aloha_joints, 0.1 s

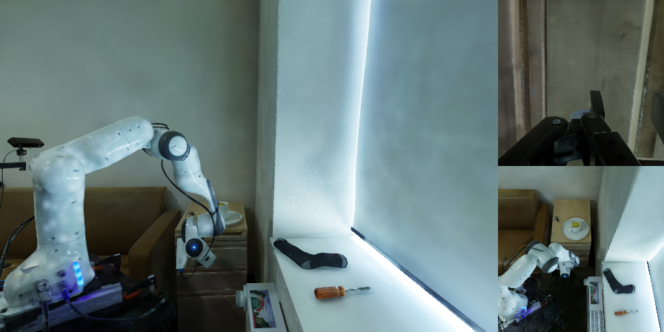R joints -8 63 3 -108 128 128 -86, 603 96 240, 64 59 -49, 36 33 87, 40. Camera -210 -839 844, 79 60 -13, 61 -79 -1
[-0.135, 1.103, 0.059, -1.878, 2.228, 2.232, -1.500, 0.45]

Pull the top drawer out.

[-0.105, 1.156, 0.074, -1.793, 2.276, 2.287, -1.492, 0.45]
